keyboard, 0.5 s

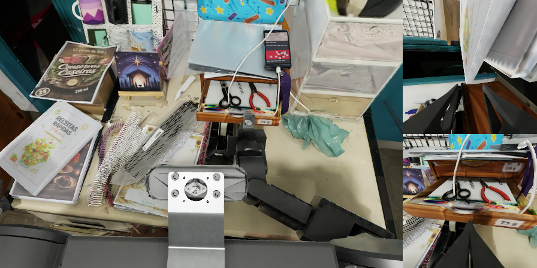R 91 687 448, -2 32 95, 100 1 2, 0. L -679 785 335, 9 22 97, 3 97 -23, 46. Camera 841, -4 85 52, 100 4 0

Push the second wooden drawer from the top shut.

R> d12 w56 L> d2 w17 i1 l1 x1
